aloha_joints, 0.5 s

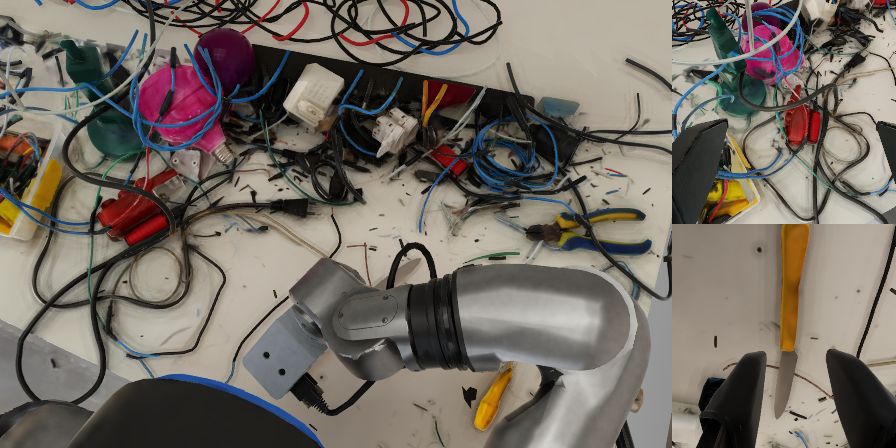R joints -114 -32 96 -35 23 44 59, 174 2 76, -1 0 -100, 44 90 0, 33. L joints 43 67 88 -6 -40 50 -84, 162 342 238, 71 -40 -58, -48 -88 3, 82. Camera 91 -30 696, 29 10 -95, 33 -94 0
[0.756, 1.172, 1.542, -0.106, -0.694, 0.865, -1.474, 1.00, -1.995, -0.553, 1.680, -0.605, 0.405, 0.768, 1.027, 0.40]

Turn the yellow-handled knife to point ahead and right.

done
